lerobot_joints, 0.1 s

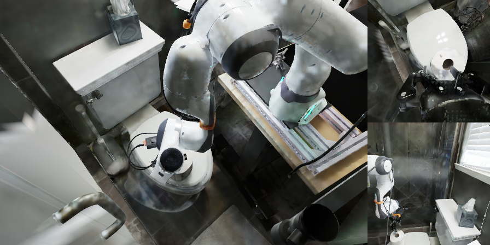R joints -7 58 -3 -113 -64 157 -20, 461 -112 196, -11 -36 -92, -96 26 2, 77. Camera 601 274 1161, -26 -46 -85, -87 48 0
{"j1.pos": -7.0, "j2.pos": 58.5, "j3.pos": -3.1, "j4.pos": -113.0, "j5.pos": -64.0, "j6.pos": 157.4, "j7.pos": -20.2, "grip.pos": 85}

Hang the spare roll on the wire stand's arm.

{"j1.pos": -7.0, "j2.pos": 61.5, "j3.pos": -4.2, "j4.pos": -110.9, "j5.pos": -64.8, "j6.pos": 158.7, "j7.pos": -19.5, "grip.pos": 85}
